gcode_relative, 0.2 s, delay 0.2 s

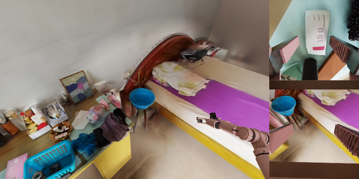R 577 -459 143, 73 0 -68, 0 -100 0, 81. L 162 839 37, 0 1 -100, -3 -100 -1, 66. Base. Camera 58 -1 869, 75 0 -66, -1 -100 -1

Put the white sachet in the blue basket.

T2 G91 G1 X0.0 Y0.0 Z0.0 A0.0 B0.0 C0.0 S0.0
